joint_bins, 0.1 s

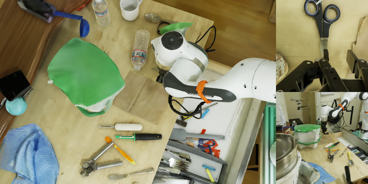R joints -15 21 -11 -110 5 131 -12, 568 -262 40, 1 0 -100, 29 96 0, 37. Camera 614 158 1310, 4 -25 -97, -99 -11 -1

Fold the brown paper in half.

129 131 128 132 128 127 129 105
